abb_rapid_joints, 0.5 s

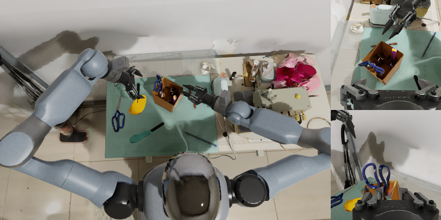R joints -152 -20 95 121 83 6 0, 473 -43 190, 55 77 -32, 77 -62 -16, 32. L joints 102 37 -77 -99 -65 30 62, 450 138 284, 4 -50 -87, -100 -7 0, 103. Camera 37 49 1267, 29 0 -96, -5 -100 -1
T_ROB_R: MoveAbsJ [-151.8,-20.0,94.6,121.1,83.4,5.7,0.2], vmax, fine, tool0;
T_ROB_R: g_MoveTo 32.1;
T_ROB_L: MoveAbsJ [102.0,37.1,-77.1,-99.2,-65.1,29.6,62.2], vmax, fine, tool0;
T_ROB_L: g_MoveTo 103.2;

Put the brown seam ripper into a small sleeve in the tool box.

T_ROB_R: MoveAbsJ [-152.5,-10.7,95.8,135.8,83.1,-0.1,16.6], vmax, fine, tool0;
T_ROB_R: g_MoveTo 32.4;
